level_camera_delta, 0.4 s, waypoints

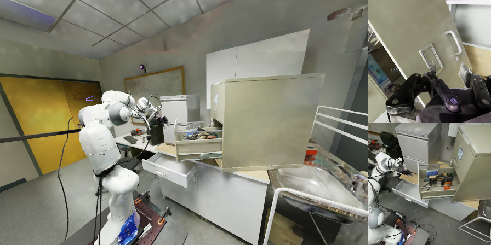R -180 268 964, 64 77 -1, -68 57 46, 45. Camera 658, -1 24 97, 100 6 0

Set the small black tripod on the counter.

R588410492532554524517
